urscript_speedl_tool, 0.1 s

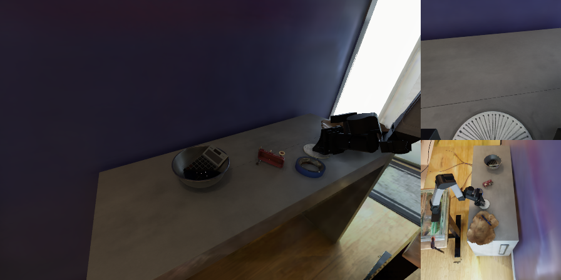R 445 414 595, -27 41 87, 95 0 30, 39. Camera 431, -2 51 86, 100 3 0

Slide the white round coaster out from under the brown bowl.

speedl(in_tool([-0.052, 0.004, -0.102, 0.03, -0.02, -0.03]), a=5)
rq_move(117)
